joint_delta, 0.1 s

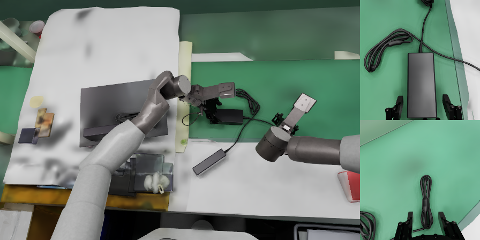R joints 92 41 -136 -108 133 -40 -70, 451 -315 28, 56 -44 -70, -63 -78 -1, 45. L joints -52 12 57 -63 2 29 -66, 484 -61 25, -2 -58 -82, -100 3 0, 69. Camera 148 -1 832, 35 11 -93, 4 -99 -10

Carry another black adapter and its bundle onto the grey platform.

R478504510529502513519501 L498485510524499489511501
